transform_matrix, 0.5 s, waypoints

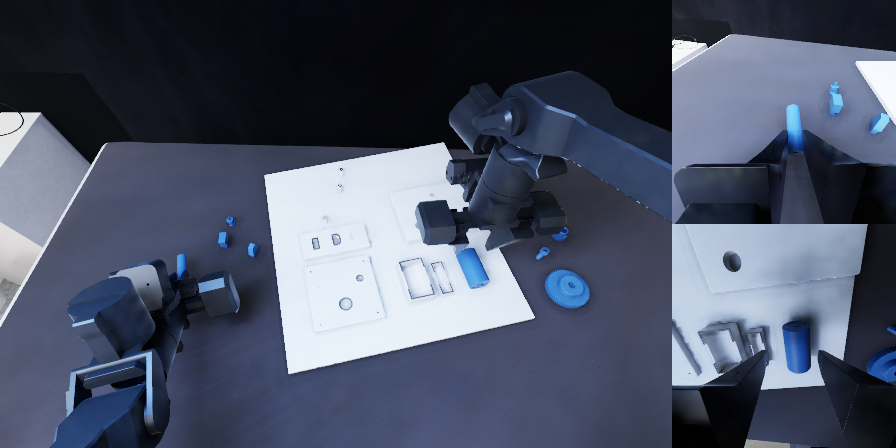R 371 -108 71, -9 -1 -100, 13 -99 -1, 46. L 312 346 51, 82 25 -52, 29 -96 0, 11. Camera 118 70 538, 52 6 -85, 5 -100 -4
right matrix: 0.987 0.134 -0.087 0.371 0.134 -0.991 -0.007 -0.108 -0.087 -0.005 -0.996 0.071; gripper: 0.046
left matrix: 0.503 0.286 0.816 0.312 0.146 -0.958 0.246 0.346 0.852 -0.005 -0.524 0.051; gripper: 0.011

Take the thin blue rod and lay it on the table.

right matrix: 0.968 0.232 -0.091 0.372 0.232 -0.973 -0.015 -0.114 -0.092 -0.006 -0.996 0.067; gripper: 0.047
left matrix: 0.502 0.289 0.815 0.312 0.147 -0.957 0.249 0.346 0.852 -0.006 -0.523 0.050; gripper: 0.005
